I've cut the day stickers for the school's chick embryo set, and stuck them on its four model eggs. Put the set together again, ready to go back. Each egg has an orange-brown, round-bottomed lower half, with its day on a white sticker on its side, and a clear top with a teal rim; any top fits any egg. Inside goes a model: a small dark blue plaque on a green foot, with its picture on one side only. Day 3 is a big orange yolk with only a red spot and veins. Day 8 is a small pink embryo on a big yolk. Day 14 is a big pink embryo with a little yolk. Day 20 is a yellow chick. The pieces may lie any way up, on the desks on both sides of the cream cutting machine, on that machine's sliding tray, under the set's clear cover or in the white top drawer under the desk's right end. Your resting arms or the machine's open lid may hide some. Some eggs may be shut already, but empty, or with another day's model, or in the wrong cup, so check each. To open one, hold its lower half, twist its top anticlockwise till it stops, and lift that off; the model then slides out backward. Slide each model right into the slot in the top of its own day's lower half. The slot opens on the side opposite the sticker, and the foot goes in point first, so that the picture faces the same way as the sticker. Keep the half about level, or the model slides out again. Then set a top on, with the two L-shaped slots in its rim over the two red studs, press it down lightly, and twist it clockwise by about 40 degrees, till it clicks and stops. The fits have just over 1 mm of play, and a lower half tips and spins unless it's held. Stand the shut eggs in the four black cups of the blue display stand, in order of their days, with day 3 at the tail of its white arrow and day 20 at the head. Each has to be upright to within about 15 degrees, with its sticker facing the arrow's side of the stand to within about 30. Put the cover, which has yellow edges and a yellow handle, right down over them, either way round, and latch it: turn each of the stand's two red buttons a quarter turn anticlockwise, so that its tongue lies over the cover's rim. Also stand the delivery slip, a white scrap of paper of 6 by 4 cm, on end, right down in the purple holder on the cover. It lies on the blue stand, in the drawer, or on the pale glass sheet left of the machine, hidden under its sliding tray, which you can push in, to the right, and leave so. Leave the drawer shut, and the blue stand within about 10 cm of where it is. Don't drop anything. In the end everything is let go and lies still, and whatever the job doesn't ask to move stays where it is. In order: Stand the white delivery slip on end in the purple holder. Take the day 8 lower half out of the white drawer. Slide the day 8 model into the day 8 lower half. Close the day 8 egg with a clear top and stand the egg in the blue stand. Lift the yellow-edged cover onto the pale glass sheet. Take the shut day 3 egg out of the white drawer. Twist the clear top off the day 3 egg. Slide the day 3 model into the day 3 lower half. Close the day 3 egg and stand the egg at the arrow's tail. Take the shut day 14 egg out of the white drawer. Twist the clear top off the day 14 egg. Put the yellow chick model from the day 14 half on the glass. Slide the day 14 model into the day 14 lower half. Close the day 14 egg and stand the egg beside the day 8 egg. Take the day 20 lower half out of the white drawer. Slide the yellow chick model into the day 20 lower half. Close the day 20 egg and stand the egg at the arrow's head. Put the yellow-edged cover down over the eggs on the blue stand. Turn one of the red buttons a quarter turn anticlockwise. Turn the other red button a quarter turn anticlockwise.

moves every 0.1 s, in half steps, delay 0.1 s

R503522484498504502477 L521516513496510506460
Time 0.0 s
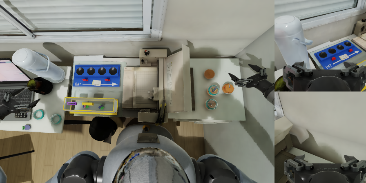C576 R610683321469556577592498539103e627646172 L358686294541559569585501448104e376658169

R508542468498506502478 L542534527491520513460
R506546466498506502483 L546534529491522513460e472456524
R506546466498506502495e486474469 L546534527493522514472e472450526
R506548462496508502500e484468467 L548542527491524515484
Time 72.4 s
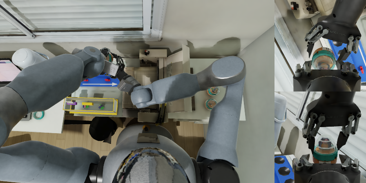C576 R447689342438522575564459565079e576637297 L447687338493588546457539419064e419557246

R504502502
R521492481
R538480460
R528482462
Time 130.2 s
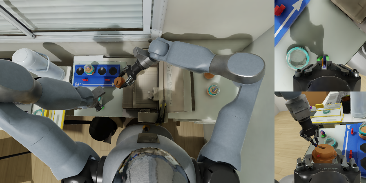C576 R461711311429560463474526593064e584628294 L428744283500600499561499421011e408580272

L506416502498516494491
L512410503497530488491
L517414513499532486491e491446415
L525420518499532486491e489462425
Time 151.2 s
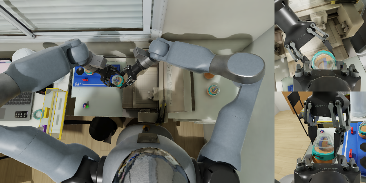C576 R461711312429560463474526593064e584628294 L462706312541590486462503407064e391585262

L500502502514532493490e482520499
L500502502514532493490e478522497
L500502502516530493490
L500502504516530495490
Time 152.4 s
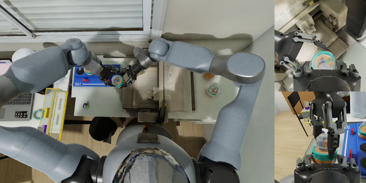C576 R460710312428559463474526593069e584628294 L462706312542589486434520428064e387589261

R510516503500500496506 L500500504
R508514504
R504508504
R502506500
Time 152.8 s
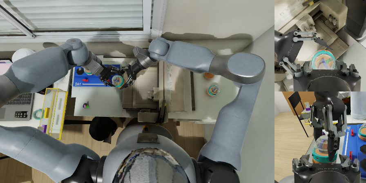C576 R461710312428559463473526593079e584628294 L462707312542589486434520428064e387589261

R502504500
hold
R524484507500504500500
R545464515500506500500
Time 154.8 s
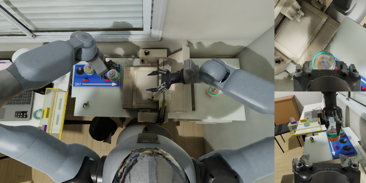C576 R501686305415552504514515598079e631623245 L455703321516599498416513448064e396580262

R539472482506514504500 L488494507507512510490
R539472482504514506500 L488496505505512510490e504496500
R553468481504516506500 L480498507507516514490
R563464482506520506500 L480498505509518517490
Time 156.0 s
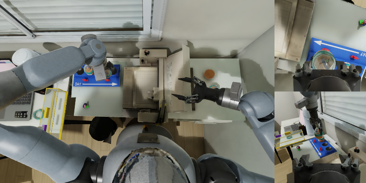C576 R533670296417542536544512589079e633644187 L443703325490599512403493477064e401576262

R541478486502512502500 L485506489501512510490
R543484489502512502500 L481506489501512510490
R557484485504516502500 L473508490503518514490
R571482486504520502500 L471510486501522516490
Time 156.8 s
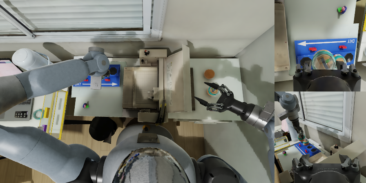C576 R557665290426537556563510577079e616647158 L434705322476595521403475504064e401575261

R565534492502520502500 L469510490497524516490
R557534491502518502500 L470510492497522514490
R551540493502516502500 L471512490495522514490
R550548495502518502500 L464510496493526514490
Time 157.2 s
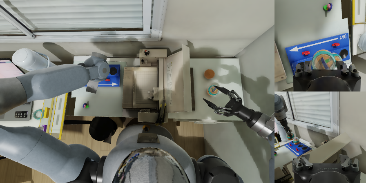C576 R568671288433535565572509569079e608647149 L429707321470592524408465520064e401575261

R544544495500516502500 L468508496493522512490
R540546496500516500500 L468508498493520512490
R542554497502518500500 L466508502491526513490
R534544496500514500500 L470508500493520510490e518486499
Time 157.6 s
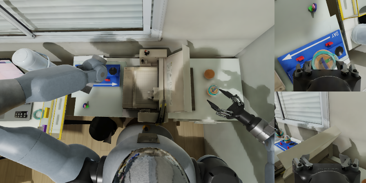C576 R577681288441535573579509561079e603648145 L423708322467591526417459538064e399576261

R532546498500516500500 L470506504491520509490e524480497
R536554500502518498500 L463500512491528513490
R526542498502514500500 L469502510494520508490
R526542502502514500500 L471504510490520505490e514488497
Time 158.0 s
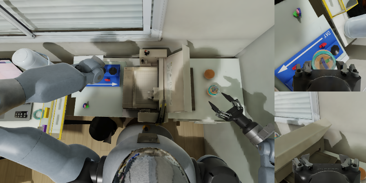C576 R583691287449535578585508552079e598649142 L418709323465590526428457554064e401575261

R532554502502518500500 L465504514485528509490e526480500
R522540499500512500500 L467496514493518510490
R522538499502512500500 L471498514492518506490
R528548502504516498500 L469500518486530505490e522484499
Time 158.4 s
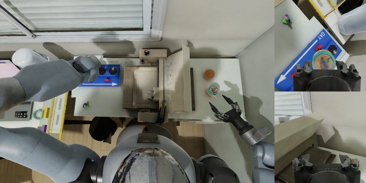C576 R588700287456535583589507544079e595652141 L413710325466591524440459569064e403573260

R534560500502520500500 L458498524484532505490e532478502
R532556502502518500500 L460494526484532505490
R530554502502516498500 L460494528484532503490
R530552502502516498500 L462496528484534503490e553480515
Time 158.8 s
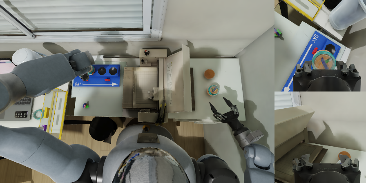C576 R593712287467534588594505533079e591657140 L408710329470593521460468586064e407571261

R528550504502516498500 L462498528484534501490e557482519
R526548504502516498500 L462498526484534501490
R524544503502516498500 L460500524484532499490
R522542503502514500500 L466500524484534497490
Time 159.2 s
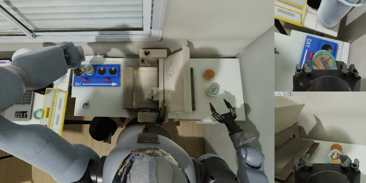C576 R599722288477534591597503523079e588662140 L402711333475596516484480597064e414569264

R520540505504512500500 L466502526486534495490
R522538505504512498500 L466504526486532495490
R520536505502512498500 L467506522486532493490
R518532507502512498500 L469508522488534493490
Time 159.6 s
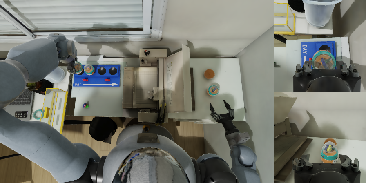C576 R603731288486532594599502514079e585668141 L397712338484598509512493599064e412573268

R513530511502510500500 L469512520489534491490
R511528511502510500500 L473514518489536491490
R509522513502508498500 L475518519491534491490
R505520514 L479520517491534489490
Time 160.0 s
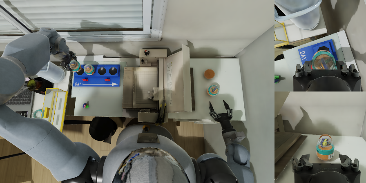C576 R605736290491532594600501509079e583673143 L393715341491600505535499594064e408579271

R503516520 L485532511493530490490
R503516520 L487536509496522494490
R501512518 L496534506496516496490
R501508510 L498528504498508498490e474528504
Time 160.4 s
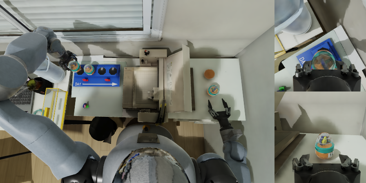C576 R605739293492531595600500508079e583677145 L390721342497600500552501585064e404585275

R502502506 L498524504e470524496
R502500504 L500520502
R502500504 L502516502
R502500504 L500512502
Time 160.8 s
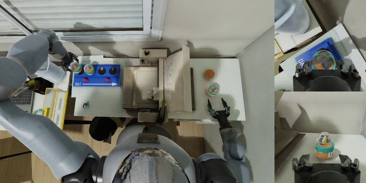C576 R605740294492531595600500508079e584678146 L390726343498600500554501584064e401590275

R502500504 L500512500
R502500504 L500512502e484512497
R500502502 L498512502e482514497
R500502502 L500510500
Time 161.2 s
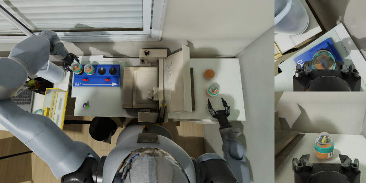C576 R605740295493531595600500508079e584678146 L390728343498600500554501584064e400592276

L500504500
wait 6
L498504500
L496510502
L496512502500498498490
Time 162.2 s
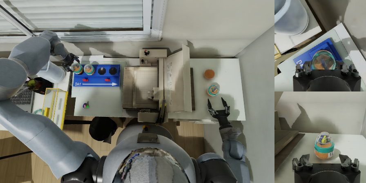C576 R605740295493531595600500508079e584678146 L390729343498600500554501584064e398593276

L498510502
L498510504
L500510504
L500510502
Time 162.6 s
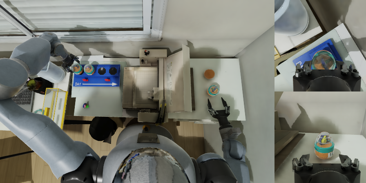C576 R605740295493531595600500508079e584678146 L389732343499600500553500585064e398594277

L500512502
L500512502
L500510502
L500510502
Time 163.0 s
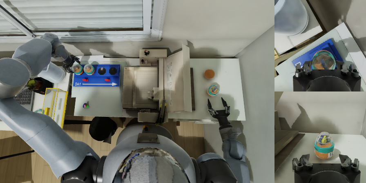C576 R605740295493531595600500508079e584678146 L389734343499600500553500585064e398596278

L498510502
L498512502
L500512504
L500510502
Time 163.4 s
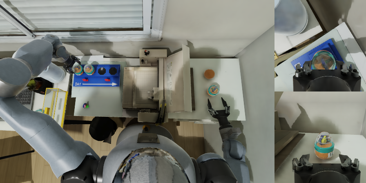C576 R605740295493531595600500508079e584678146 L389736343499600500553500585064e398597278

L500506502
L500500500
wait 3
R501508522
R499514542
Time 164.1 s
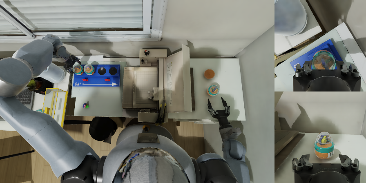C576 R605741295493531595600500508079e584679147 L389737343499600501553500585064e398598279

R500508536
R498508528
R498512526
R496508528
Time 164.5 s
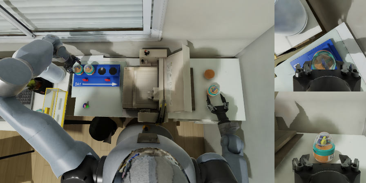C576 R605743302493531595600500507079e586683151 L389737343499600501553500585064e398598279

R499506516
R499504512
R499506512
R499504516
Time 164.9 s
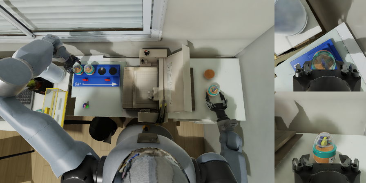C576 R604744306493531595600500508079e587686154 L389737343499600501553500585064e398598279

R499506514
R499506514
R499506512
R500502508
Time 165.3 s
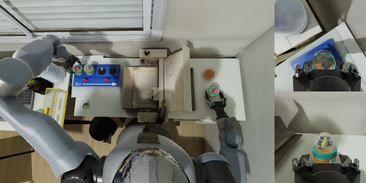C576 R604745309493531595600500508079e588688156 L389737343499600501553500585064e398598279

hold
hold
hold
R500502500500500502460
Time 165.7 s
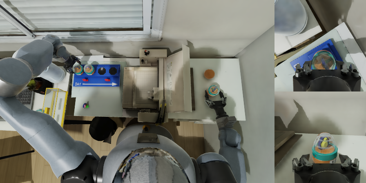C576 R604745309493531595600500508079e588688157 L389737343499600501553500585064e398598279

R500500500500500502460
R500500500500500500460
R500500500500500500460
R500500500500500500460
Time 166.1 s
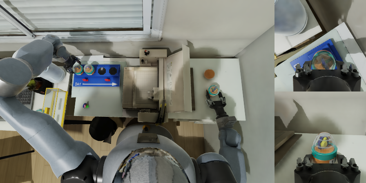C576 R604745309493531595600501507064e588688157 L389737343499600501553500585064e398598279

R500500500500500500460
hold
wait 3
L500500500500500500518
L500500500500500500518
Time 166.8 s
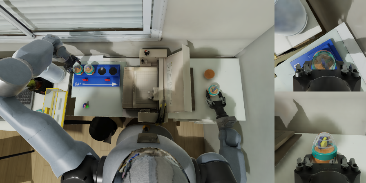C576 R604745309493531595600501507064e588688157 L389737343499600500553500585064e398598279

L500500500500500500516
L500500502500500500506
hold
hold
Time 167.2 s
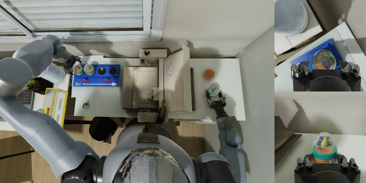C576 R604745309493531595600501507064e588688156 L389737343499600500553500585080e398597278

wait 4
R496464500502498502490 L502482502
R494430502 L502464502
R480394507508486504490 L504444502
R461380510509474511490 L504438496
R463396508509476509490 L506446492
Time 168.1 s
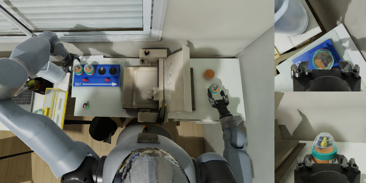C576 R601732309485529594599505514064e591684154 L389729343499600500553500585080e398593276

R468414506508482506490 L511458489502498502500
R468428504506482508490 L513466485
R480446505506488504490 L511476489
R480448505506490504490 L511480487
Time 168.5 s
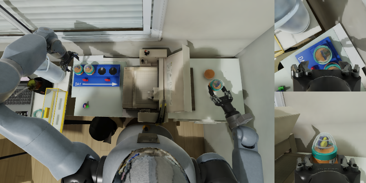C576 R595716310471524593596510527064e596679155 L392720342498600501553500585080e398587272

R472440502506486506490 L515478483e491484479
R468424506508482506490 L521472481e493482476
R478448505506488504490 L517480489500500502500
R478448505506490504490 L517482489
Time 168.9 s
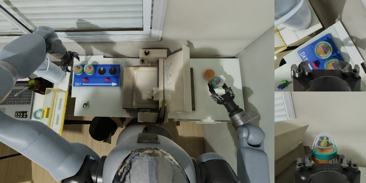C576 R590705311461519590592513537064e600677156 L395716339498600501552501585080e398584268

R470438504506488506490 L521478487
R466424506508484506490 L525474487
R476448505506490504490 L517482489
R478446505508490502490 L516482493
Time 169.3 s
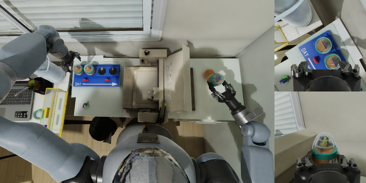C576 R584695312453515587588516545064e603676158 L398712337497600501552501585080e399580266

R470436504508488506490 L520478493
R466422506508486506490 L524472495
R476446505506490504490 L518480497
R476446505506490502490 L516480499500500502500
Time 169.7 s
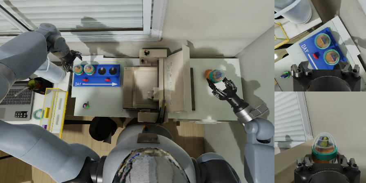C576 R579684313446510584584518552064e606676160 L402708336497600501552501585080e401577264

R470438504506488504490 L518478497
R462424506508486504490 L522472501e503490490
R474448502506490504490 L514480499e496496492
R472448502506492504490 L516482501500502500500
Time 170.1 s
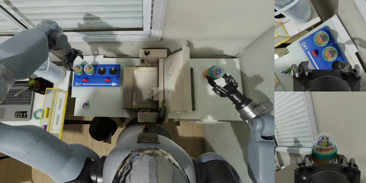C576 R574673314440506579579519559064e609675164 L405703336496600500553502585080e402575263

R468440502506490504490 L516478501
R460426504508488504490 L522472505
R472448502506492502490 L514480505
R470450502504492502490 L512480505500502500500
